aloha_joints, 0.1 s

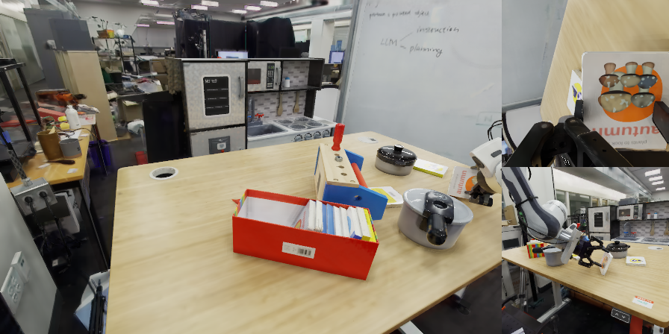R joints -54 -1 38 -154 -125 139 65, 444 -233 57, 48 -72 -50, -28 42 -86, 69. Camera 249 639 392, 77 -46 -45, -51 -86 2
[-0.946, -0.025, 0.655, -2.695, -2.175, 2.424, 1.132, 0.78]

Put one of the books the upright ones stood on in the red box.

[-0.942, -0.007, 0.662, -2.699, -2.171, 2.403, 1.147, 0.72]
